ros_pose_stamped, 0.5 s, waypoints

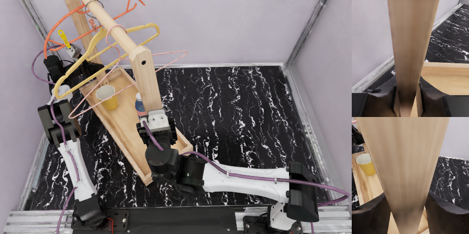R 234 97 326, 98 19 -1, 19 -98 7, 46. L 625 403 150, 66 -75 0, -75 -66 7, 19. Camera -148 18 946, 54 3 -84, 4 -100 -1
right_pose: {position: {x: 0.2342, y: 0.0974, z: 0.3259}, orientation: {x: -0.706, y: -0.095, z: -0.701, w: 0.043}}
right_gripper: {position: 0.0462}
left_pose: {position: {x: 0.6248, y: 0.4031, z: 0.1505}, orientation: {x: 0.655, y: -0.268, z: 0.633, w: 0.315}}
left_gripper: {position: 0.0192}

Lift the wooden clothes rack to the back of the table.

right_pose: {position: {x: 0.2342, y: 0.0936, z: 0.3303}, orientation: {x: -0.705, y: -0.080, z: -0.703, w: 0.053}}
right_gripper: {position: 0.0022}
left_pose: {position: {x: 0.6266, y: 0.4021, z: 0.1714}, orientation: {x: 0.639, y: -0.289, z: 0.649, w: 0.296}}
left_gripper: {position: 0.0000}
